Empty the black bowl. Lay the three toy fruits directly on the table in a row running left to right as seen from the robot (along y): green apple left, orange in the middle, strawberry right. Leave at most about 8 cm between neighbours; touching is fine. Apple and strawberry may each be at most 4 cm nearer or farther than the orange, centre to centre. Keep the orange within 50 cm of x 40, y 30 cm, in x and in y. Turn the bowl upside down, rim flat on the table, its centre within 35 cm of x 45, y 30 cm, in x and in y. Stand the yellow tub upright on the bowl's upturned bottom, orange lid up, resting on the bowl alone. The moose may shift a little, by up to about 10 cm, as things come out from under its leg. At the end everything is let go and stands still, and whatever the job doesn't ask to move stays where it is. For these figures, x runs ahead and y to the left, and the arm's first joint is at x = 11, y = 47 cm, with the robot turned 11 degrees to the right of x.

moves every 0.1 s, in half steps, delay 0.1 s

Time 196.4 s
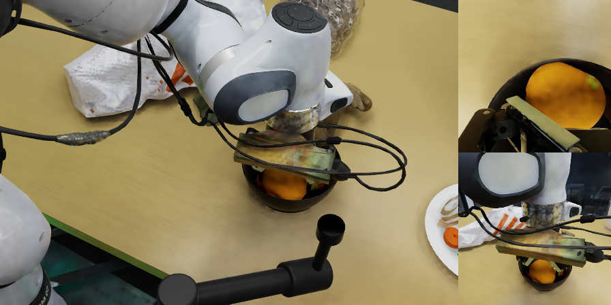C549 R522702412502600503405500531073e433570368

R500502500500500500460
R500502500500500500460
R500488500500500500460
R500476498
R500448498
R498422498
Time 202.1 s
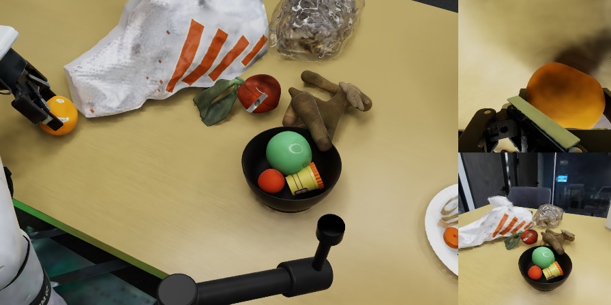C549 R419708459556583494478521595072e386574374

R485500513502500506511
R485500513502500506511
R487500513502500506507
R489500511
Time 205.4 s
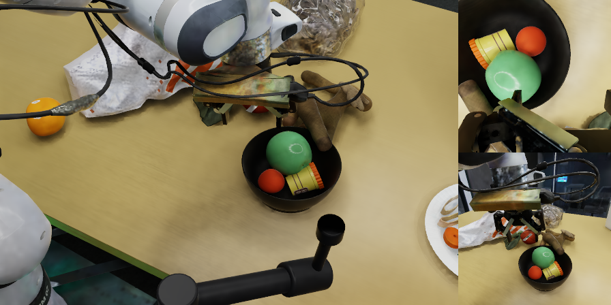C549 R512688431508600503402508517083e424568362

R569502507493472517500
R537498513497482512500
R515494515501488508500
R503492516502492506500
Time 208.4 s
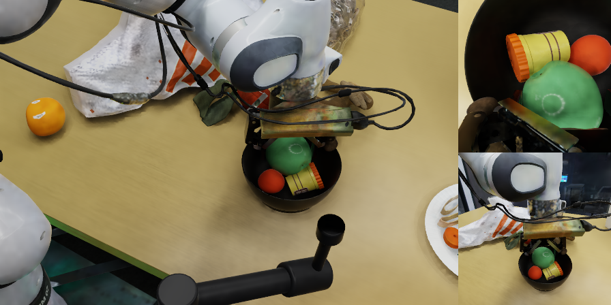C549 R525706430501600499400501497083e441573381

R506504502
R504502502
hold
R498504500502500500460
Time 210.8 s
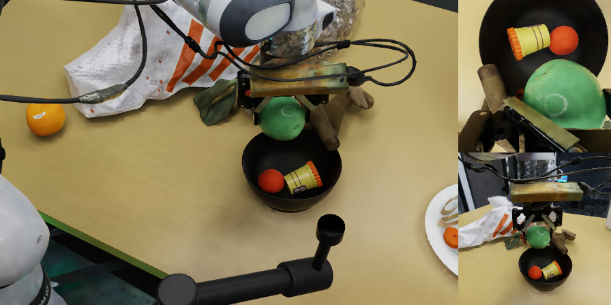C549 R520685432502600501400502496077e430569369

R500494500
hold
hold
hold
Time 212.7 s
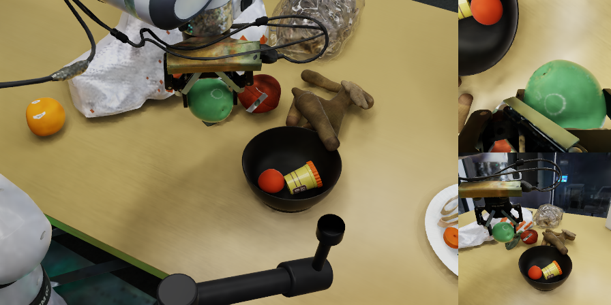C549 R488685444502600498400502495077e418568362

R310496538506502502490e451510429
R310498538504504502490e463510439
R312498538504504504490
R312498540504504504490
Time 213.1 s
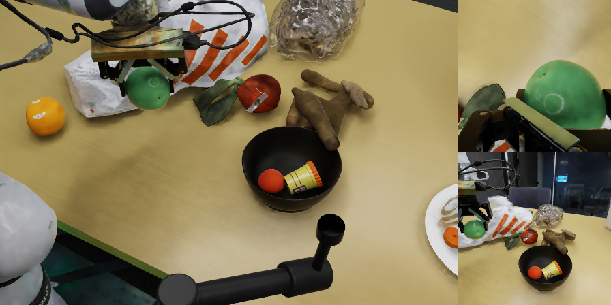C549 R457685452504600498400503495077e411569355

R314500540
R317500542
R319500542
R321500545
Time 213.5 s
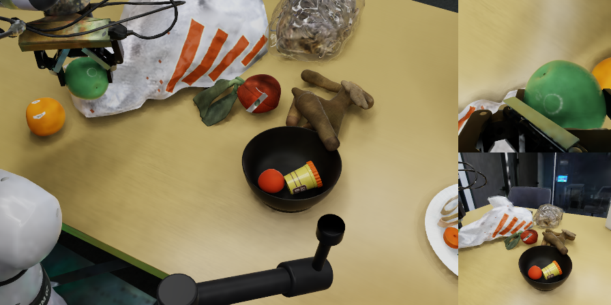C549 R432686458504600499400504495077e409569353

R319500552
R324508557
R326518561500502506490
R356550555501502508490
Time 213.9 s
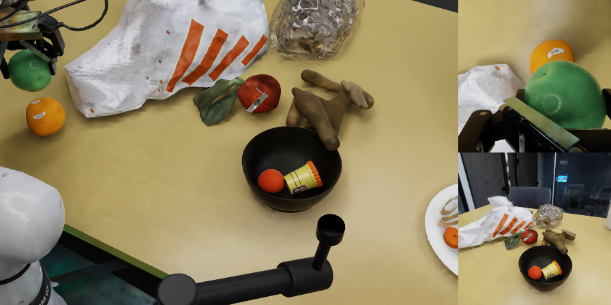C549 R404686464506600501400506495077e407569357

R381578549499502508490
R419602538499504508490
R442614532498504506490
R464598527
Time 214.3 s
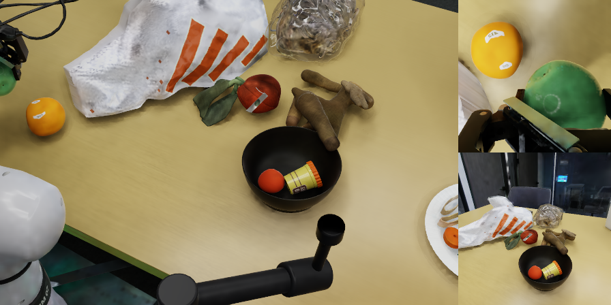C549 R390695468504600501400504495077e409569368

R476580522
R485556519
R491542519
R493524517
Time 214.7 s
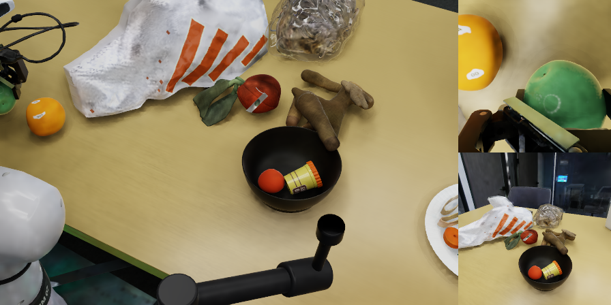C549 R386707470503600499400503496077e412570380

R495514514
R495504512502500502514
R497500510502500502507
R497502510502500502507
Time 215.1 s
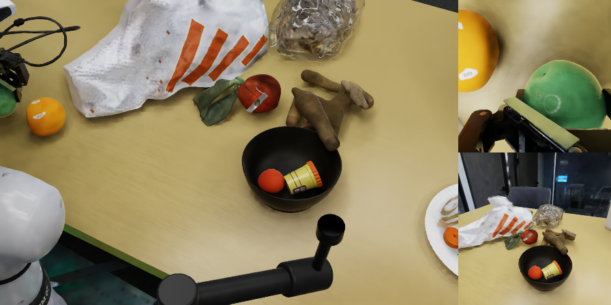C549 R386709470503600499400503496079e413570383

R497502508
R499502508
R499502508
R499504508
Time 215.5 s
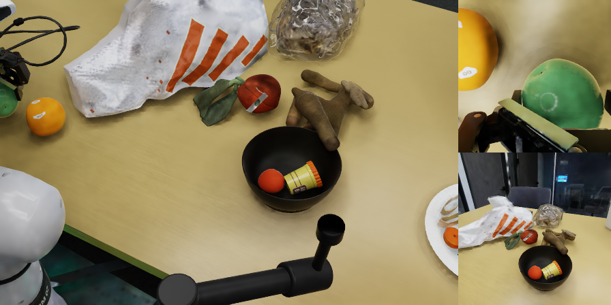C549 R386709471503600499400503496083e413570383

R498504506
R498502504
hold
hold
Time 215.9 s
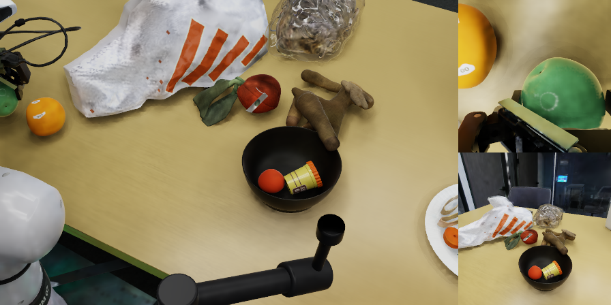C549 R386709472502600500400502496083e413570384

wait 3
R500468498
R500434498
R506382494500500500475
R513336485500500498475
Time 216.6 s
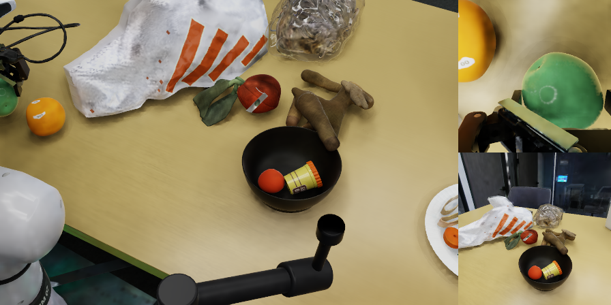C549 R385706473502600500400502497082e413570382

R565356461500518498477
R614396439502534500486
R654446418502548502494
R676482407500552504500
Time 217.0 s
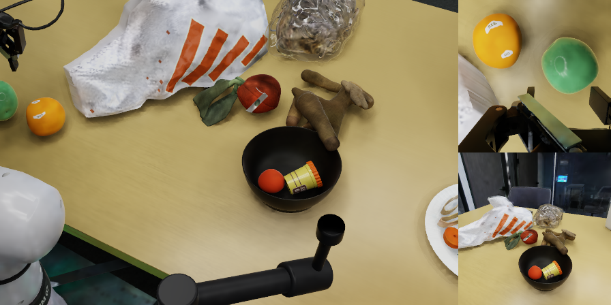C549 R394688472503600501400503508058e409568367

R681496400500554504500
R675498401500554506500
R669496403502556506500
R663496406502556506500
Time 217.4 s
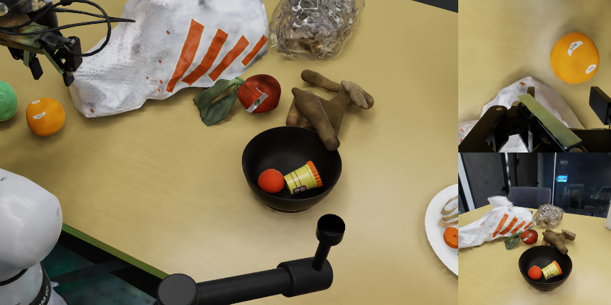C549 R423688461504600500407503536057e406569355

R662496408504556506500
R660496410502556504500
R662496412502554504500
R662498416502554504500
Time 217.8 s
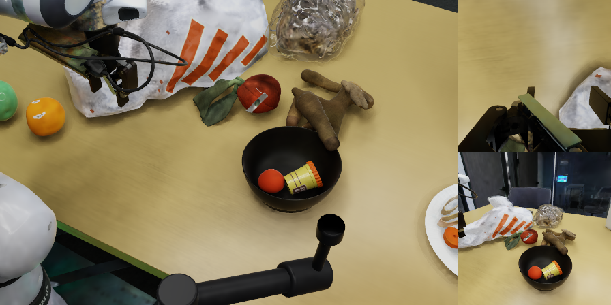C549 R450687450502600500422501562057e404570352

R662500420502556504500
R663500424502556502500
R665502431502558502500
R668504439502558504500
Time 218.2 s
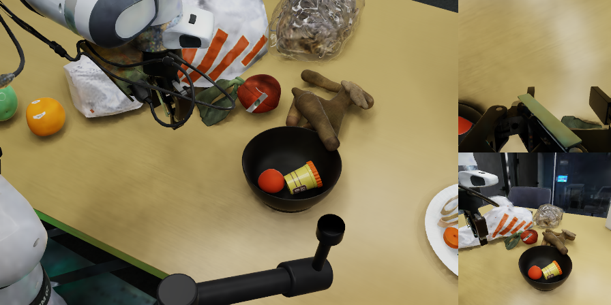C549 R475687437502600501443500582057e405570354

R670508443502558504500
R674510445500558506500
R659510452500552506500
R643510459500546506500
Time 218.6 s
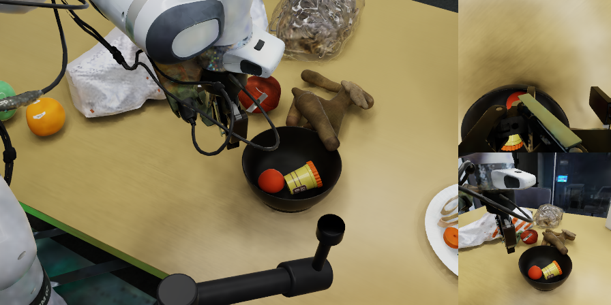C549 R500687426502600502469499595057e413568361

R607510476500534504500
R575508486500524504500
R540506499500514502500
R518502505500508502500
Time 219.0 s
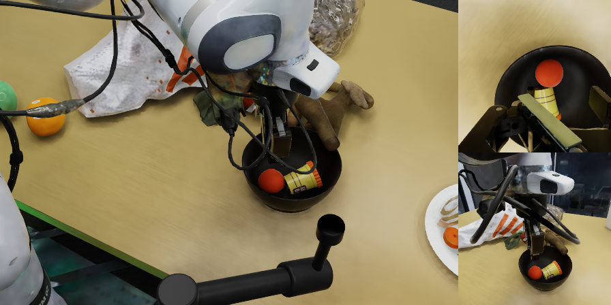C549 R517688420501600502486498599057e423568367

R506498506
R502498504
hold
hold
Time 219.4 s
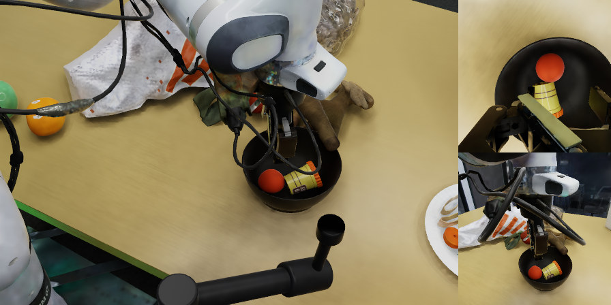C549 R518688421501600502488498599057e425568368

hold
R498520500498490500500
R498542498496480500500
R498566498496472500500
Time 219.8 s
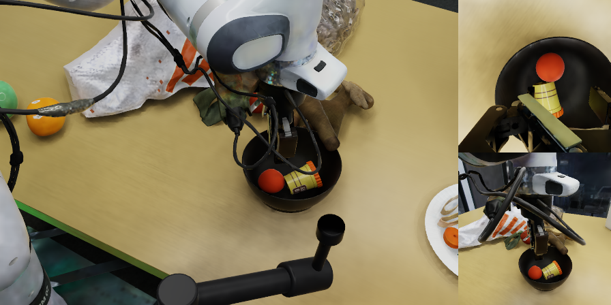C549 R518689421501600501487499599057e426568368

R500582498496468500500
R498590496498476500500
R498592496500484500500
R498576496500490500500
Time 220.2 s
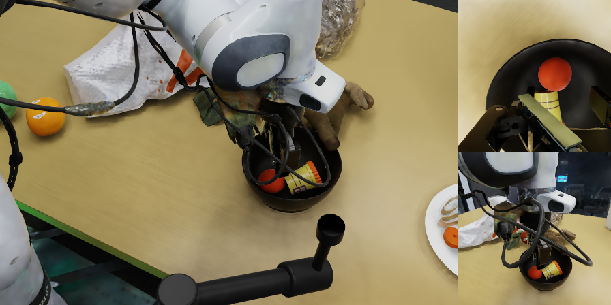C549 R519699421500600499477501597057e432570372

R496560496502492500500
R496544498502492498500
R496534498502494498500
R494520498502494498500
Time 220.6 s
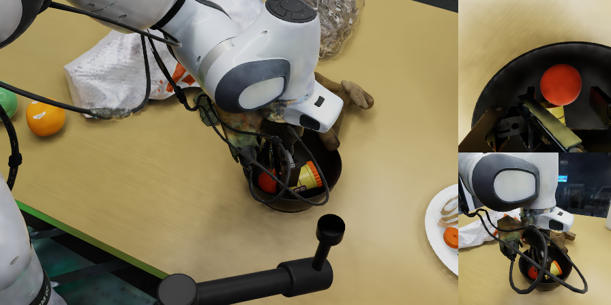C549 R519709421500600499476501597057e438571375

R494512496502494498500
R494504496502494498500
R494502496502494498500
R494502496502494498460
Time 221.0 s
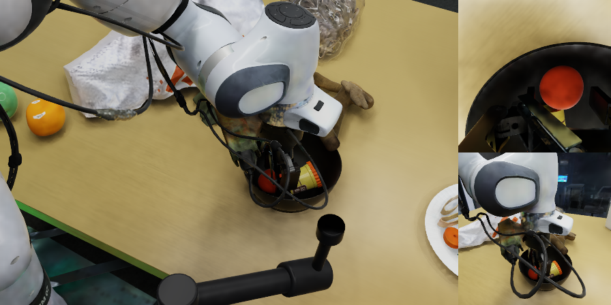C549 R519710421500600498475501597057e439572376

R494502494502494498460
R494502494502496500460
R494500496502498500460
R496498496502498500460
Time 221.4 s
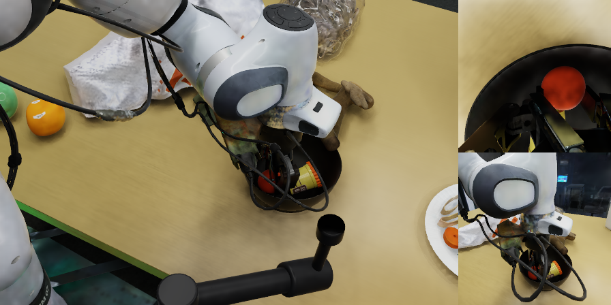C549 R519711421500600499473501596040e439572376

R494498498502500500460
R494480498500500500460
R494464500
R494432500
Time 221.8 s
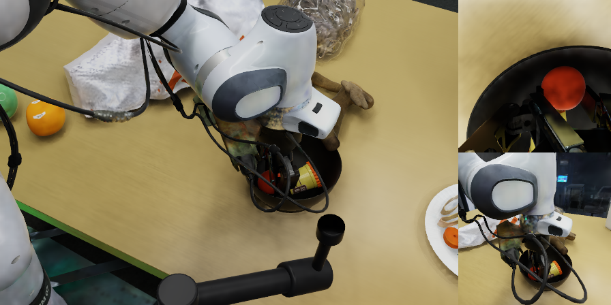C549 R519711420501600499473501596040e438571376

R490404501
R482388505
R475380510
R473400510
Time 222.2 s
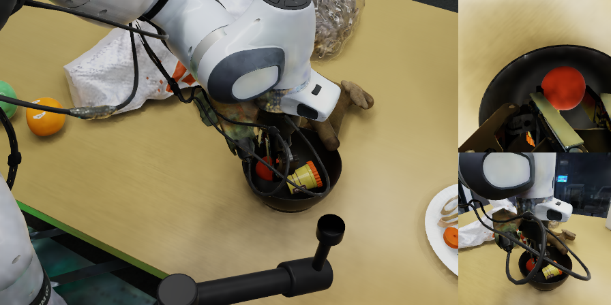C549 R517700421501600500472500596040e431569371

R473420510
R482452505
R488474503498506502490
R494490502496506502490
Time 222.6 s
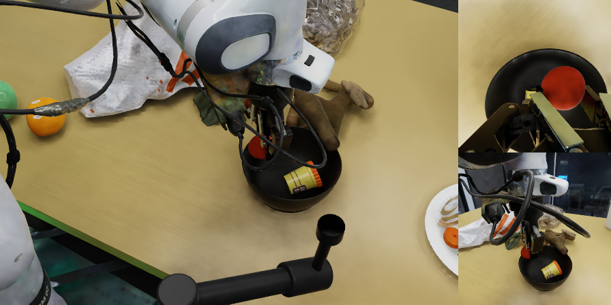C549 R514689422502600501470500596040e423568366

R494496502496506504490
R494496502496506504490
R496496502496506504490
R500494504498506502490
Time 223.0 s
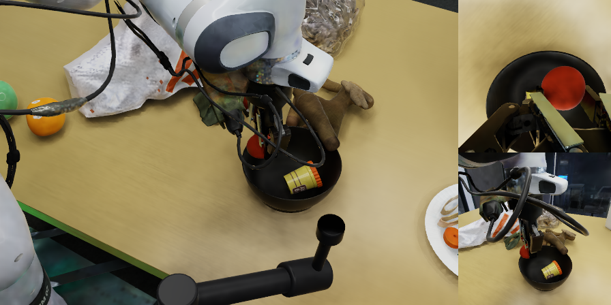C549 R514689422501600500471500596040e423568366

R502494504
R506494504
R506496500
R506500498
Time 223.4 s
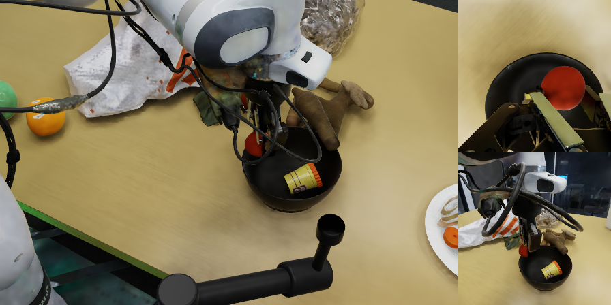C549 R513688422500600500473500596040e423568366

R504502498
R502504500
hold
hold
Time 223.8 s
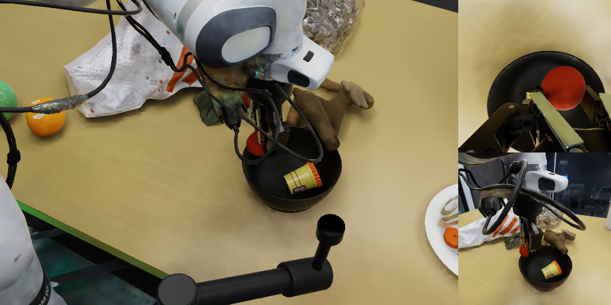C549 R514688422500600500474501596040e423568366

hold
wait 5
R475500510500490500490
R449502520500482500490
R399504538500468500490
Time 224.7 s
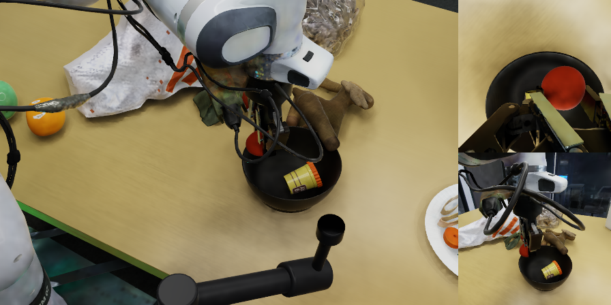C549 R513688423500600499472501596040e422568367

R355504547500458500490
R323502553502450500490
R309498550504448498490
R307496545504446498490
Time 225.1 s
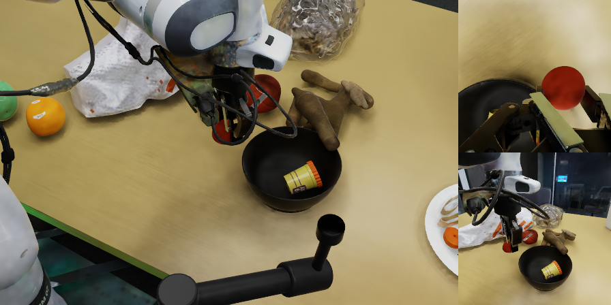C549 R496690432499600498454502589040e417568365

R310498540504446498490
R314500540504446498490
R318502538504446498490
R322504537504446498490
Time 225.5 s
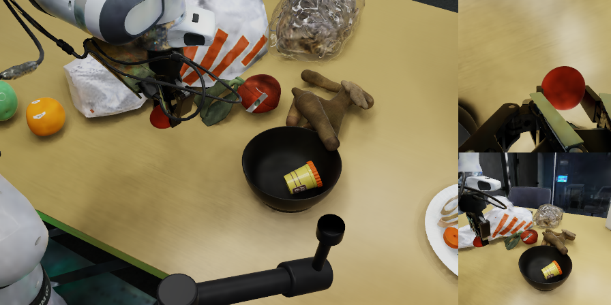C549 R468690442500600498432501574040e408569358

R326508539504446498490
R354530531504456500490
R382554525504466500490
R421580514504480500490
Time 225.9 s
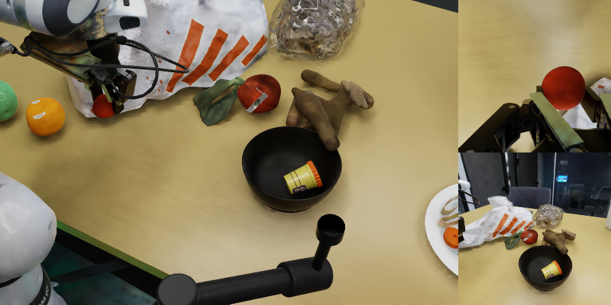C549 R443692450500600498416501555040e406570354

R445600510502490500490
R466594505
R476580504
R488560501
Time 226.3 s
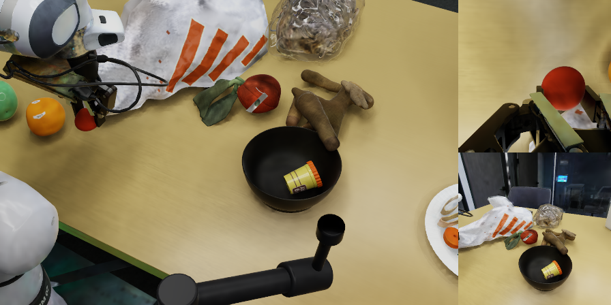C549 R434704452501600499412501548040e409569360

R494546500
R500530498
R502518496
R506510494504502496516
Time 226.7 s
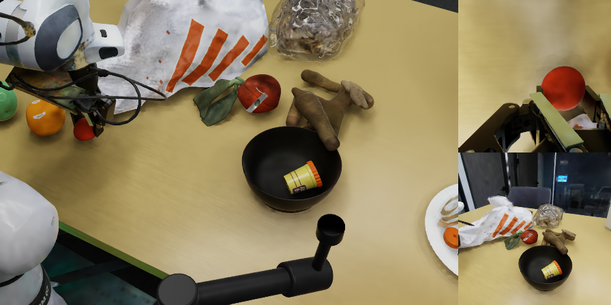C549 R432710453499600498413500549040e412568367

R506504494504502496516
R506502494502500496516
R503500492502500496511
R504498494
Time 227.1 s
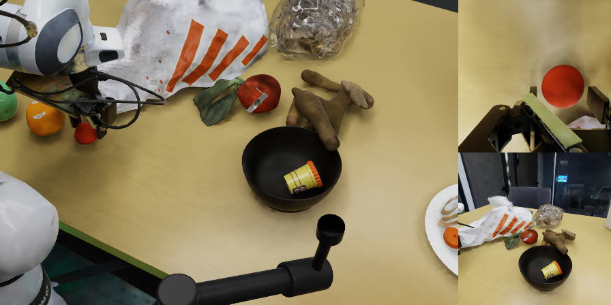C549 R433711453500600499413500549056e412568368

R502498496
R502496498
R502494498
R500494500
